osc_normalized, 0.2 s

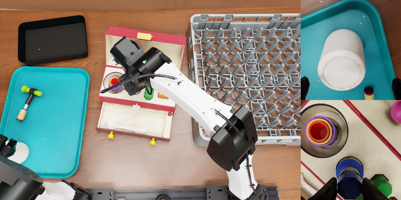R 360 75 155, 27 19 -95, 57 -82 0, 24. L 168 501 113, -3 6 -100, 42 91 4, 87. Camera 32 36 907, 33 -1 -94, -2 -100 1

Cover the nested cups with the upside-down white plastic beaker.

[0.000, 0.000, 0.000, 0.000, 0.000, 0.000, 0.55, 0.004, 0.000, -0.033, 0.001, -0.004, 0.001, -1.00]
